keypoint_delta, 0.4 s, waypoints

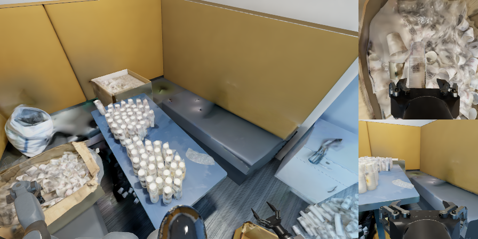R 491 997 316, -32 26 91, 94 -2 34, 103. L -871 1178 417, -28 93 25, -45 -36 82, 78. Camera 1431, 3 71 70, 100 -4 0

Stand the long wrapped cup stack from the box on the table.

L488561506503501499500499508
